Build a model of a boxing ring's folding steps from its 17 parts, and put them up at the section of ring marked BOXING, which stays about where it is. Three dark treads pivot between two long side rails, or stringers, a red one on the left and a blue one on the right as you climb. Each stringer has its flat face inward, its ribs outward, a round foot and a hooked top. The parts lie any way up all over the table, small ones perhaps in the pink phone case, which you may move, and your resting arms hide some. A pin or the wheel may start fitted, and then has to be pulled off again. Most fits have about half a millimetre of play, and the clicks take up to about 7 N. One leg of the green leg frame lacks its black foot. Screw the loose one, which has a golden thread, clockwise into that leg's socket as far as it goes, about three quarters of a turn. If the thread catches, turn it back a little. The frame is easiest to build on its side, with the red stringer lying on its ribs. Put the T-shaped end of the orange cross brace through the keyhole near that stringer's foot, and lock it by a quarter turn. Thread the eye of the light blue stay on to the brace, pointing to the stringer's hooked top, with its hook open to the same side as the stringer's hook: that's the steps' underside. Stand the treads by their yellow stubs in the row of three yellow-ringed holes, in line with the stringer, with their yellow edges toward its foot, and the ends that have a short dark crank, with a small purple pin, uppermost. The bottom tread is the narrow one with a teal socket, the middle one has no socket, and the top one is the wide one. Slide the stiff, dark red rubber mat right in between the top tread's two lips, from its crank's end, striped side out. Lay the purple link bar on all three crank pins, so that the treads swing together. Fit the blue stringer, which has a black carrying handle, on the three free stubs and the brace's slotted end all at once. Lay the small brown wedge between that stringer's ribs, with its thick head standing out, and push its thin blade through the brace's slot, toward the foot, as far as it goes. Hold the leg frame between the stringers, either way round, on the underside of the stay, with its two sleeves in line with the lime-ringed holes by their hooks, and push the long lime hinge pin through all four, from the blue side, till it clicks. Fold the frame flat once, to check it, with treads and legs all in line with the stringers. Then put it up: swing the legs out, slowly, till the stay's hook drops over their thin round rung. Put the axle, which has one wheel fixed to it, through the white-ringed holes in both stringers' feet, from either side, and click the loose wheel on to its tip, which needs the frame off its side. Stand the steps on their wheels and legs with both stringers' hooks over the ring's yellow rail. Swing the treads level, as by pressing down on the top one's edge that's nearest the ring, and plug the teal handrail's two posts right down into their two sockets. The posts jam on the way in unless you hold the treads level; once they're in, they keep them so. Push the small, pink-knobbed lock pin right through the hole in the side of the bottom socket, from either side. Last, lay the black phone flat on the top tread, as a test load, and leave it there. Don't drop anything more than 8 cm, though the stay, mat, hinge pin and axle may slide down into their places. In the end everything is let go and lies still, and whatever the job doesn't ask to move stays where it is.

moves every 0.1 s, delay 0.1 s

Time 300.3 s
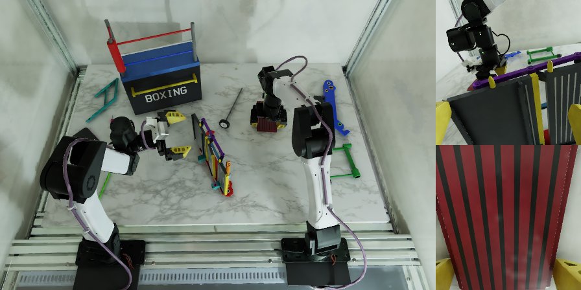C560 R547736405500600499600500492075 L478692370598498519519521404092

R501502499500500500460
R501502499
R501502500
R501502499
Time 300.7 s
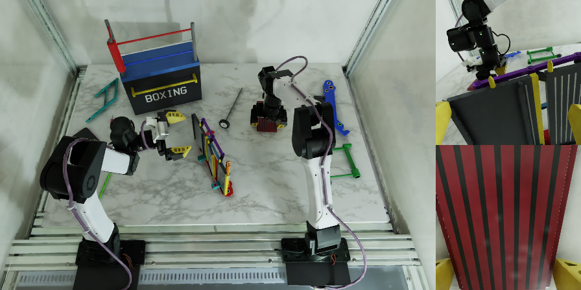C560 R547736405500600500600500492075 L478692370598498519519521404092

R501502499
R501502499
R501502499
R501502499
R501502499
R501502499
R501502499
R501502499
R501502500
R501502499
R501495499
R501488499
R500480494
R500472490
R500463480
R499454471
R498455477
R498460488
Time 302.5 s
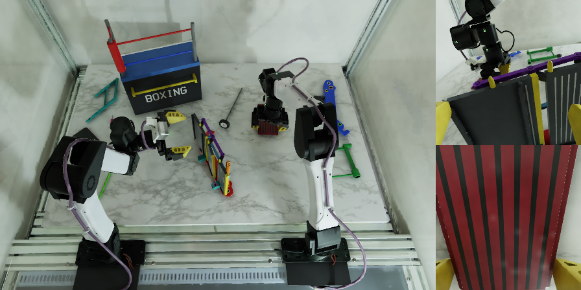C560 R547733400501600498600499493075 L478692370598498519519521404092

R499470495
R501477494
R501478494
R501479494
